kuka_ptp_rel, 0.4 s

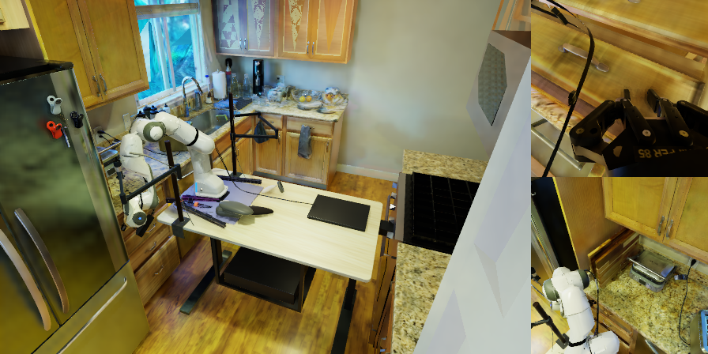R joints 62 48 8 -119 -80 114 131, 326 370 -97, 76 -37 -53, 9 87 -48, 29. Camera -1023 1468 1090, 32 -80 -50, -93 -38 0

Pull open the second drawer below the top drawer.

PTP_REL {A1 0.65, A2 2.75, A3 2.77, A4 2.27, A5 5.88, A6 -3.32, A7 -7.29}
GRIP(30.0)
